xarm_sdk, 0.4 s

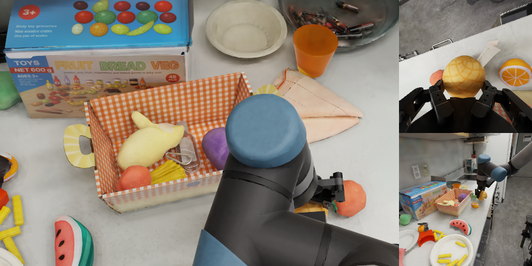R 459 -236 71, 11 -32 -94, 33 91 -26, 70. Camera 154 1 775, 55 -16 -82, -29 -96 0
arm.set_servo_cartesian([459.2, -236.4, 71.5, -164.4, 12.0, 163.2])
arm.set_gripper_position(703)

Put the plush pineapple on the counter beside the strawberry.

arm.set_servo_cartesian([457.8, -236.6, 62.6, -164.3, 12.0, 163.1])
arm.set_gripper_position(850)
